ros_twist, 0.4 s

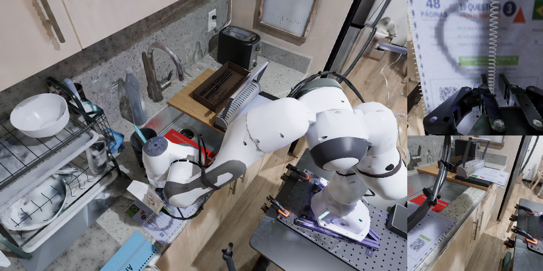R 530 386 176, 4 0 -100, 100 -3 4, 24. Camera 157 654 1074, 38 -52 -77, -81 -59 0

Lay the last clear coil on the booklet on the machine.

twist: {linear: {x: -0.002, y: -0.005, z: 0.057}, angular: {x: 0.00, y: 0.00, z: 0.02}}
gripper: {position: 0.023}
